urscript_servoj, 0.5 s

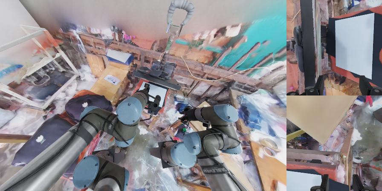R joints -89 -36 -149 -66 96 121, 228 -349 160, 29 10 -95, -85 49 -20, 40. L joints -117 -68 -134 -18 90 -269, 359 -85 313, 66 -36 -66, -57 32 -75, 58. Camera 53 5 747, 55 -12 -83, -12 -99 7
servoj([-1.5484, -0.6366, -2.5993, -1.1557, 1.6816, 2.1037]) # right
rq_move(139) # right
servoj([-2.0411, -1.1932, -2.3430, -0.3116, 1.5643, -4.6863]) # left
rq_move(86) # left

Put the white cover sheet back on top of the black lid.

rq_move(138) # right
servoj([-2.0385, -1.5294, -2.3833, 0.1680, 1.5678, -4.6935]) # left
rq_move(87) # left
